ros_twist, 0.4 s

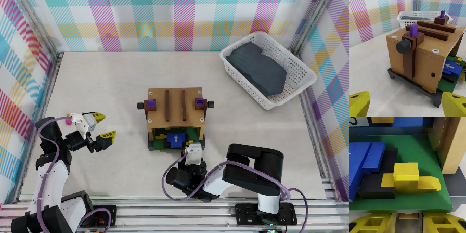R 228 -58 28, 92 2 -40, 2 -100 0, 21. L 259 225 191, 59 -79 -20, -80 -60 -1, 69. Camera -159 -6 967, 50 1 -87, -1 -100 -1

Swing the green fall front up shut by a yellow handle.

right_twist: {linear: {x: 0.001, y: -0.006, z: -0.003}, angular: {x: -0.03, y: 0.00, z: -0.01}}
right_gripper: {position: 0.013}
left_twist: {linear: {x: 0.000, y: 0.000, z: 0.000}, angular: {x: 0.00, y: 0.00, z: 0.00}}
left_gripper: {position: 0.069}
